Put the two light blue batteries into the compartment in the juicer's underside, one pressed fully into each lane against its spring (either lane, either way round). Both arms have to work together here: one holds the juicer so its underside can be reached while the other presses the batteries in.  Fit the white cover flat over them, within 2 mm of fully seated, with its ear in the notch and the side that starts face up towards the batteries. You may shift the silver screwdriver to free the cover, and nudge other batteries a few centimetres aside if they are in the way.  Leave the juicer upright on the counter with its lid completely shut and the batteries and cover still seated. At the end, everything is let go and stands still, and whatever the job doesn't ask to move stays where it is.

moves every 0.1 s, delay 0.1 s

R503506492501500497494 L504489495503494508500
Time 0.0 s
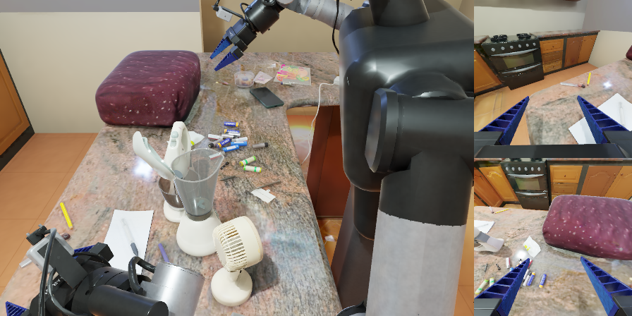C535 R479595507424563484481502598104e593565501 L417621333414526543544499590103e543608294

R507513484501499495494 L508478491506488516500
R509516479502498494490 L518473498509494519492
R510517480502499493493 L519468510509503519492
R506510487501499496500 L515486504505502511495
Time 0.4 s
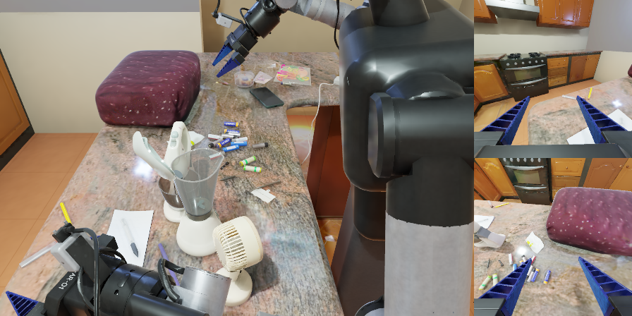C535 R482599501428568485481501598094e594565501 L421610332407500537537499593098e550609294

R506511487501498496493 L517498509503506507495
R504508492500499497493 L518498511503509505500
R506510488501499496500 L526491518502515509500
R508513484501499494493 L533494524503520508500e479465482
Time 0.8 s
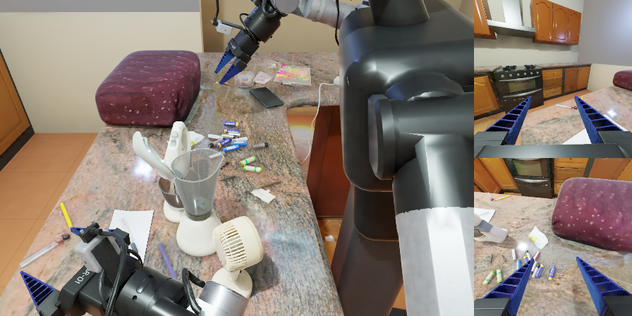C535 R484603496431571485479501598086e594563502 L427604335412486545546498589092e544590273

R509517479502498493493 L535498526500523507500
R509517480502499494490 L533504522497524503495
R509515479502498494493 L532507519495524500495
R509516479502498493490 L529509515492523498495
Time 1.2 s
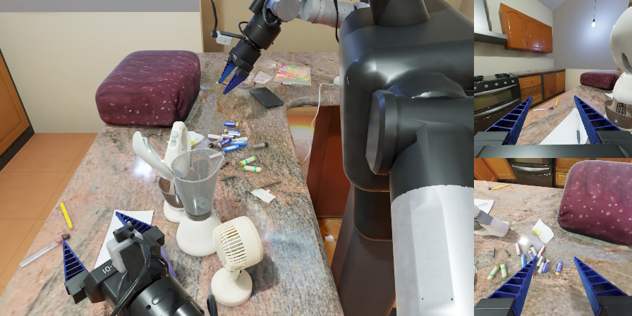C535 R487609489438577486479501598076e593561502 L442603345433479571572502569089e536577268

R508515479502498493493 L528511512490523497500
R509515479501498494489 L526512508488522496500
R509515480501498494493 L524513505487520495500
R509516480502498494490 L523512503486519495500
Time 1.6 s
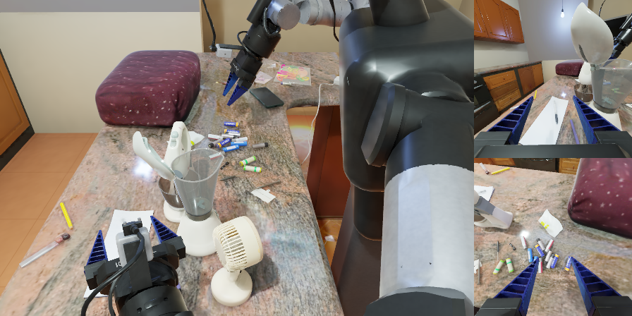C535 R491615481446583486477501597064e590558504 L454608350459494591591505541085e528566267

R509515480502498494493 L522511502486519495500
R509516479502498493489 L520510500485518495495
R509515479502499493493 L519510498483518494495
R509515479501498494490 L516509503488518497500
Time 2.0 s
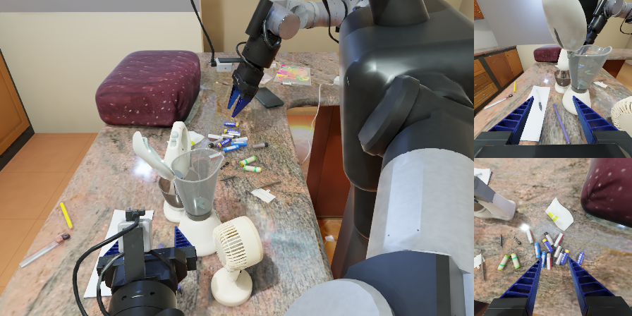C535 R494622473454588488476501597051e585557505 L464613351487517598599501513082e521559268

R509515480501498494493 L513508509494518499500
R508515480502499494489 L513510514498518499500
R508515479502498494493 L510509515499518500500
R508515478501498494490 L510509515500519501500
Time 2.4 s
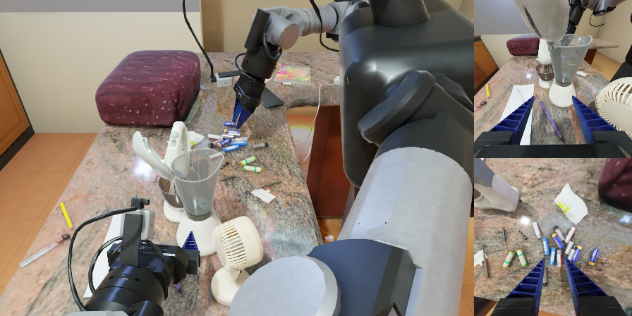C535 R498628465462592489475500597039e578560504 L470617355514526596599499486081e513561274

R508515479501498494493 L510509515500519501500
R505508487501498496500 L504506509500510500500
R501502495 L499501503
hold
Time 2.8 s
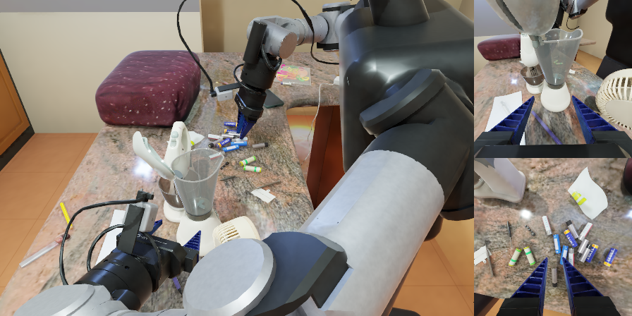C535 R500632459468594490472501596031e572566503 L473620360532526591594500467081e505567283

hold
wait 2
R501502501500502500500 L501501502500501500500
R502503502 L502502504501502500500
R502503502500502499500 L503502506502502499500
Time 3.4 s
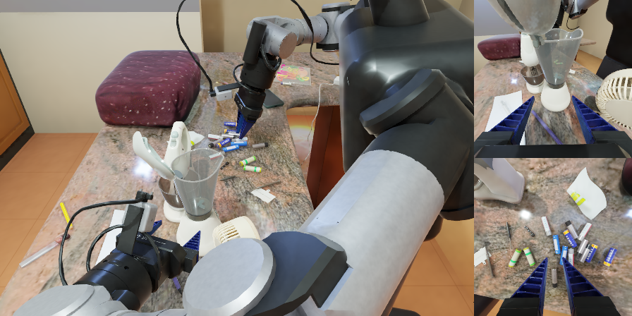C535 R500632459468594491473501596031e571566503 L473620359532526591594500467081e505567283

R501503503 L503502505502501499495
R501503503500502499500 L503502505502501500495
R501503503500503499500 L503502505502502500500
R501504503500503499494 L503502506502502499500
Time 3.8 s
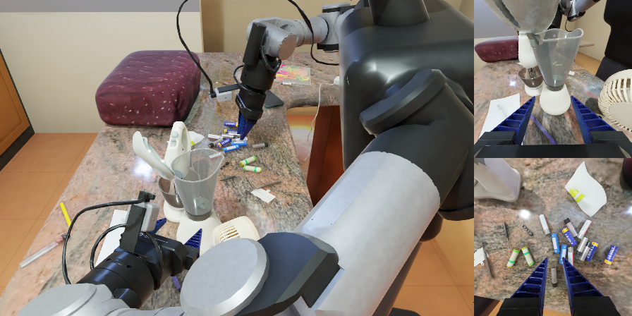C535 R501634460469595491477501597031e572566503 L475621362535523591594500465076e504569285

R501504503500502499494 L502502506502502499500
R502503503 L503502505
R502504503500502499500 L502502505502501500495
R501504504501503499500 L503502506502502500495
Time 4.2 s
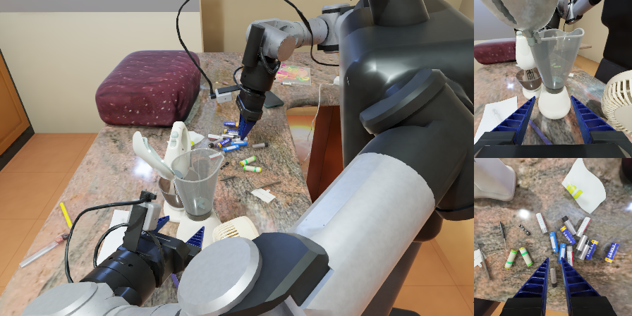C535 R501635461470595492479502598026e572567503 L476621364537520591593500463075e503571288

R501504503501503499500 L503502506502502499500e495502508
R501503502500502499500 L503502505
R501503503500502499500 L503502505501502499500
R501503503 L503501505502502499500
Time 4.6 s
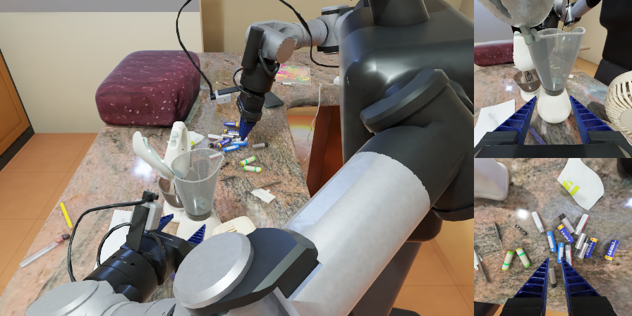C535 R502636463471595494483501599026e572568502 L477622366539518590592499461072e502572290

R502503503500502499495 L502502506502502500500
R502504503500503499495 L503502505502501500500
R502504503500503499500 L503501506
R502504503500502498500 L503502505502501499494
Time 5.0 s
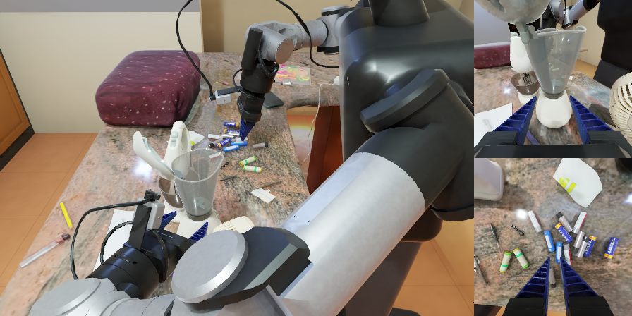C535 R502637464472596495486501599022e572568502 L478622368541515590591500459072e501574292

R502504504500502498500 L503501506502502499494
R501503503500502499500 L502501506
R501503503500502499495 L502501506
R502504503501503499495 L504501506
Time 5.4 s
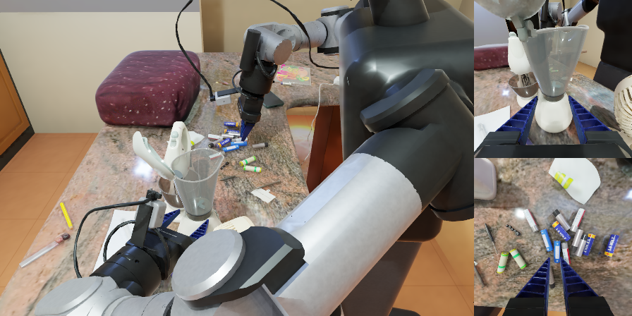C535 R503638465473596495489502599022e571568502 L478623370542513590591499458066e501575294

R502504503 L504501506
R501504501 L504502505
R501504501500501499500 L504502505
R501505501 L504502504e497497502
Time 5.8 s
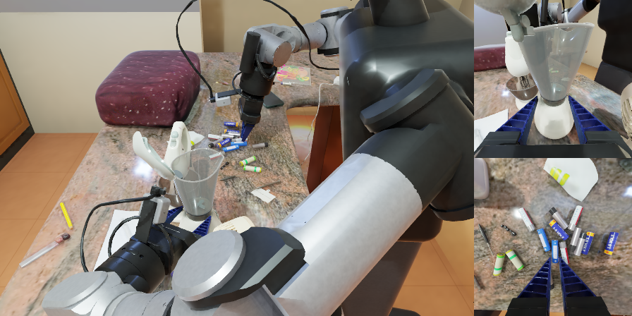C535 R503640466474597497492501600017e571569502 L480623373542513590591500458066e501575294

R500504501 L503502504e497496503
R500504500 L503501505
R500504500 L503500506
R501505500 L503500505501501500495
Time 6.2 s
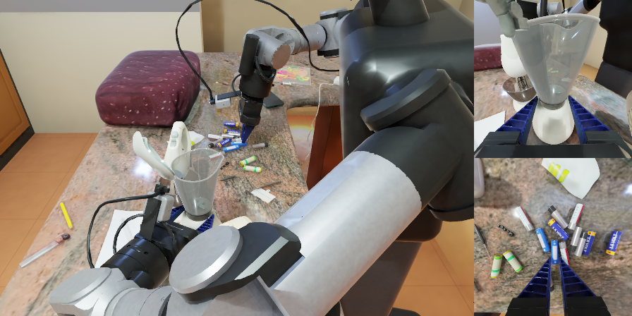C535 R503642466475597497492501600017e571570502 L481624375542513590591499457066e500574294

R500505500 L503501505501501500495
R500505500 L503501506
R500505500 L502500504
R501505500 L501500502
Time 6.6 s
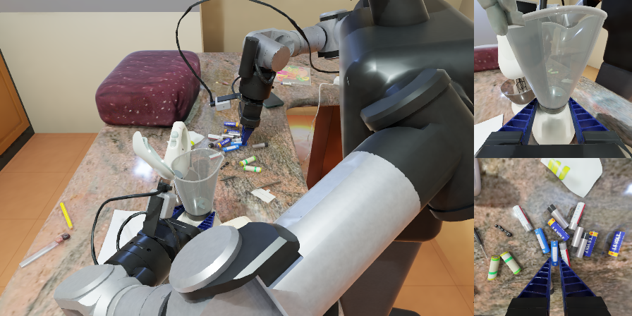C535 R503643466475597497492501600017e571571501 L482624377543512590590500457062e500575294

R501504500
R500504500
R500504500
R500504500
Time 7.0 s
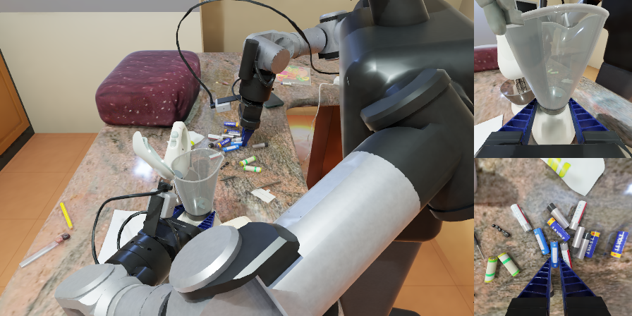C535 R503644466475597497492501600017e572572501 L482624377543512590590500457062e500575294

R500500500
R500500500
R500499500
hold
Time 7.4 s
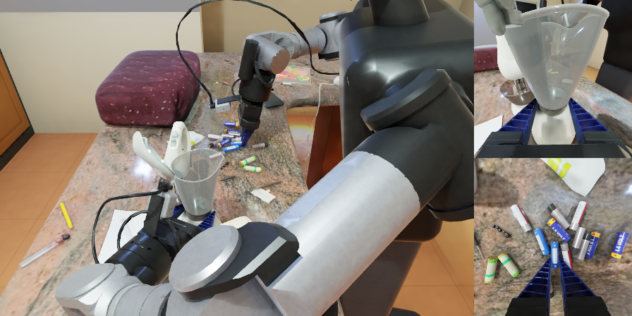C535 R503645466475597497492501600017e572572501 L482624377543512589590500457062e500575295

hold
hold
R500500500500500500492 L500500500500500500460
R500500500500500500492 L500500500500500500460
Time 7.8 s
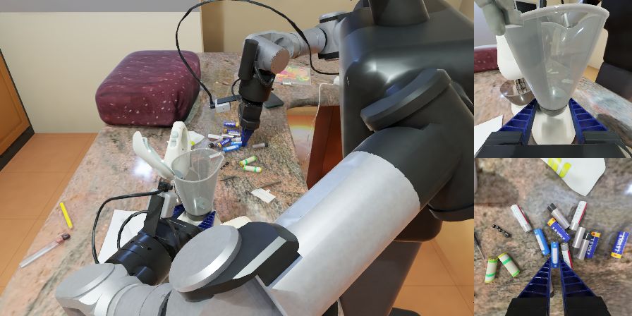C535 R503644466475597497492501600016e571572501 L482624377543512589590500457058e500575295

R500500500500500500495 L500500500500500500460
L500500500500500500460
L500500500500500500460
R500489500500500500505 L496477497500499499490
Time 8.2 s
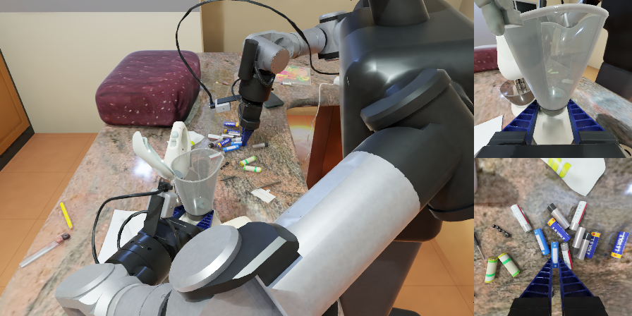C535 R503644466475597497492501600013e571571501 L482624377543512589590500457054e500574294

R500478500 L491453494
R497470498501499501500 L486445492500494490490
R496469495501498501500 L487453493500490481490
R492462487500495501500 L490469492499489479490
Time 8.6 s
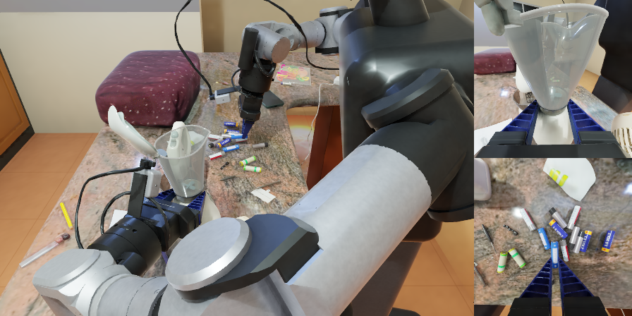C535 R503636465476597497492501600013e569568502 L478608374538509592592489463054e501566288

R489456480500492501500 L491476493499489480490
R486453476500491501500 L491479493499488478490
R486453475500491501500e465474496 L490479492499487476490
R485453475501491501500e464468494 L490479492499486474490
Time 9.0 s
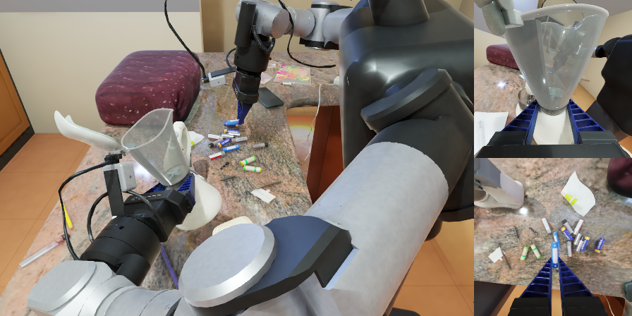C535 R500619457477597494482501598013e559563501 L473598371523500597589459479054e506560281

R485454477501491501500 L490479492499485473490
R486455475500491500500 L490481493499486471490
R486455475500491500500 L491482494500487469490
R485458473501491500500e469467483 L490485497501488466490
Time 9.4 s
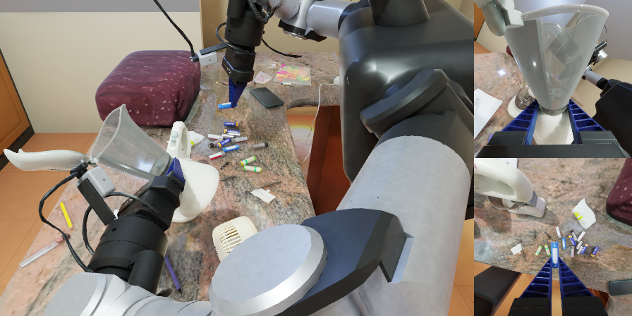C535 R495600447478597492469501595013e544553496 L468589368501497600567426497054e512553274

R484461472501491500500e472464481 L490487499501489463490
R483463472501492501500 L492491501502492468490
R484465469500492500500 L494492501502494475490
R482467465500491500500 L494496502502495475490
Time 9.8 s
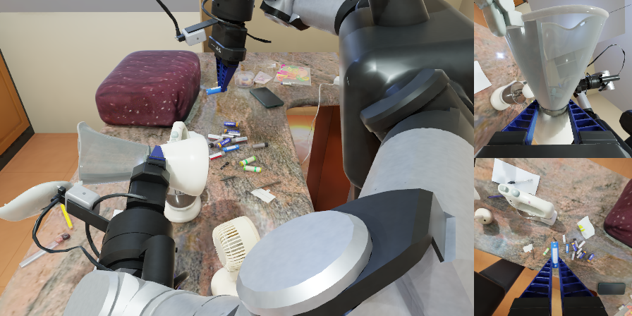C535 R489584435479597490457500590013e532542487 L464585368485499599525403502054e516547271

R480469463500491500500e477467467 L493495503503495474490
R479472461500491499500 L493497504504496473490
R477475459500491499500 L493497504505496472490
R476479457501491500500 L492498505505496471490
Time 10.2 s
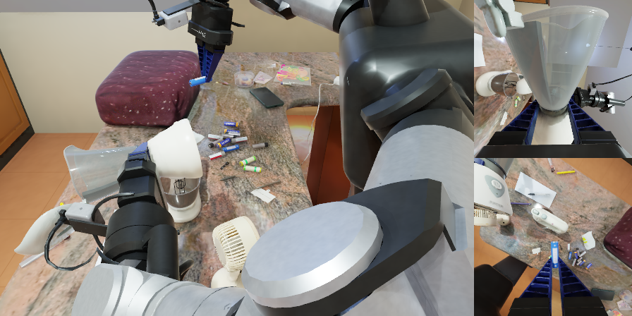C535 R481572419482597487445501583013e522531473 L460585369478501598486401498054e517545271

R476480457501492500500e486474454 L493499506505496470490
R476481457500492499500e491474451 L493499506505496470490
R475481457500492500500 L493500507506496470490
R483487461500494500500 L493499506506496470490
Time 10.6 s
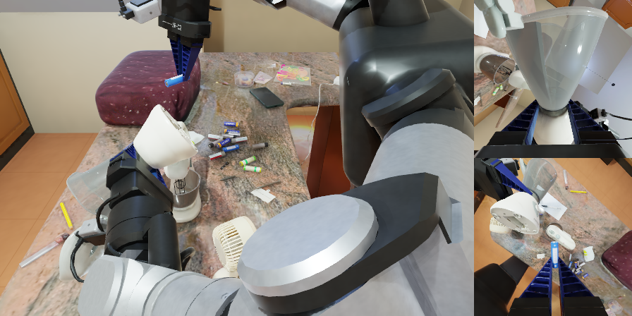C535 R471564401485598485433501575013e516522454 L457585371473505596445418489054e516544271

R492492466500496500500 L493500507506497470490
R502500474 L493499507506497470490
R509506478e502493491 L492499506505496470490
R507506488e503494498 L496498504503498483490
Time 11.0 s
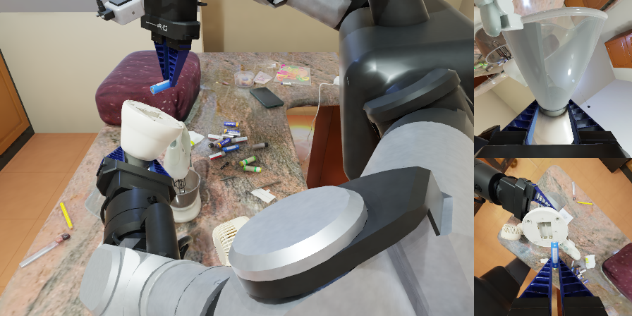C535 R470562388486598484430501571013e515519440 L454586373471510595415452479054e515544272

R501502498 L499497502501500497490e502503498
Le502504498
L499498500
hold
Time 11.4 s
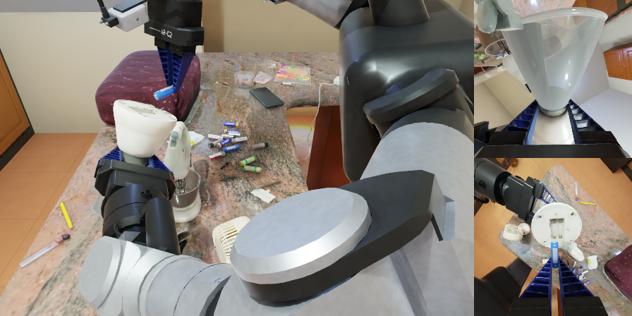C535 R471563386485598485430501571013e515518440 L453586374472511595411459478054e515544272

hold
hold
hold
hold
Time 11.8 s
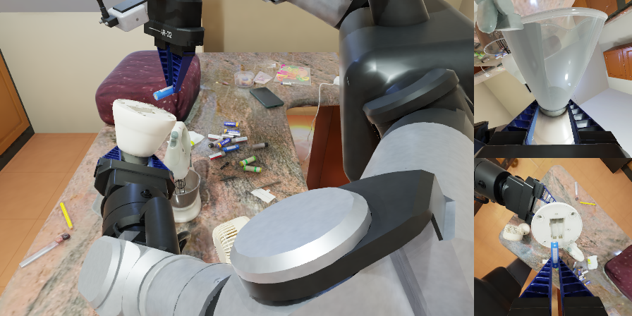C535 R471563386485598485430501571013e515518440 L453586374471511595411459478054e515544272

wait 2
R498501499
R497502497
R496503496
R496503496
